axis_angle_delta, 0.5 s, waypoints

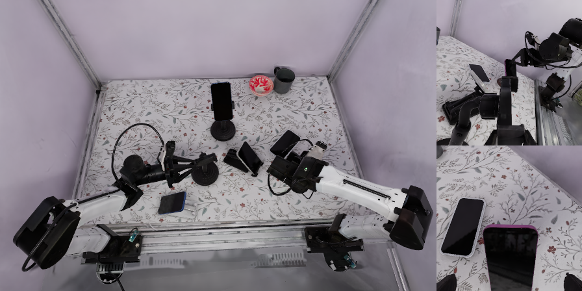R 228 -303 153, 59 -46 -66, -62 -79 1, 94. L 221 98 201, 19 -98 -3, -89 -19 41, 24. Camera -107 32 971, 46 -3 -89, -4 -100 1

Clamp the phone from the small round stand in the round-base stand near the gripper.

right position: 2.1 -1.7 -2.6; rotation: -0.49 0.87 -0.05 0.7; gripper: 9.4
left position: 0.0 0.0 0.0; rotation: 0.35 -0.14 0.93 0.2; gripper: 0.0
